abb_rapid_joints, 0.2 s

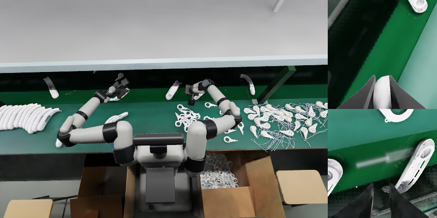R joints -43 48 -43 -86 -72 -51 -29, 516 -189 89, 30 27 -91, 4 95 30, 20. L joints -30 79 -34 -116 35 15 -32, 497 241 184, 50 -53 -69, -84 -47 -25, 17. Camera -189 -28 1194, 46 1 -89, -1 -100 -2
T_ROB_R: MoveAbsJ [-42.6,47.6,-43.4,-85.8,-72.1,-50.7,-29.2], vmax, fine, tool0;
T_ROB_R: g_MoveTo 20.2;
T_ROB_L: MoveAbsJ [-29.7,79.0,-34.3,-115.9,35.3,14.6,-32.5], vmax, fine, tool0;
T_ROB_L: g_MoveTo 16.7;

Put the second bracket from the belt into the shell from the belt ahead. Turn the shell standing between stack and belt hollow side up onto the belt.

T_ROB_R: MoveAbsJ [-39.8,49.3,-41.4,-88.6,-57.5,-45.7,-33.6], vmax, fine, tool0;
T_ROB_R: g_MoveTo 21.0;
T_ROB_L: MoveAbsJ [-21.8,80.3,-30.7,-116.6,41.9,0.7,-25.6], vmax, fine, tool0;
T_ROB_L: g_MoveTo 0.0;
